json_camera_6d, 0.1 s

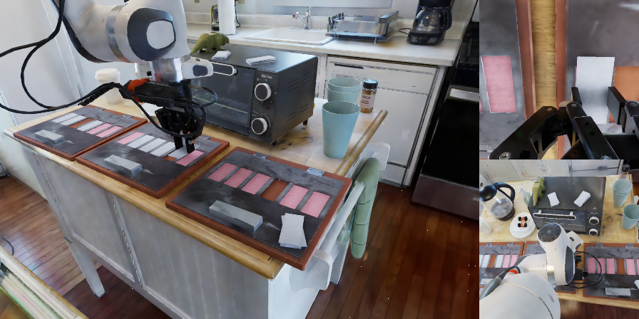R -136 -33 739, 6 86 50, -84 -23 49, 33. Camera 410, -3 -85 -52
{"arm": {"position": [-0.136, -0.033, 0.739], "rotation": [-0.543, 0.449, -0.709, -0.838, -0.234, 0.493], "gripper": 0.033}}

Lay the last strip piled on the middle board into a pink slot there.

{"arm": {"position": [-0.127, -0.027, 0.760], "rotation": [-0.529, 0.461, -0.713, -0.848, -0.250, 0.467], "gripper": 0.000}}
